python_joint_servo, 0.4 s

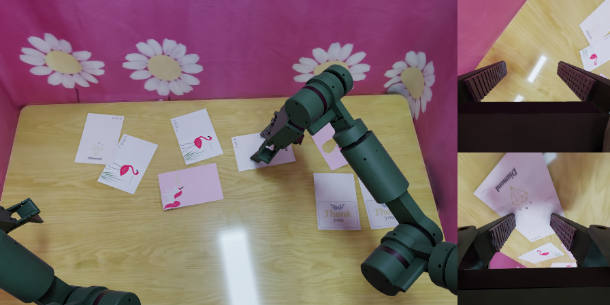R joints -57 115 -119 76 5 -98 -24, 534 -89 14, 16 30 -94, -88 47 -1, 61. L joints -113 -121 93 -140 49 140 -3, 339 426 100, 26 0 -97, 58 -80 16, 85. Camera 54 36 929, 46 -4 -89, -10 -100 0
right.servo_j([-1.003, 2.001, -2.072, 1.324, 0.092, -1.704, -0.419])
right.gripper.move(0.061)
left.servo_j([-1.979, -2.107, 1.617, -2.440, 0.862, 2.439, -0.059])
left.gripper.move(0.085)

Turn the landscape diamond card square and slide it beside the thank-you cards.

right.servo_j([-1.106, 2.049, -2.163, 1.433, -0.073, -1.780, -0.101])
right.gripper.move(0.060)
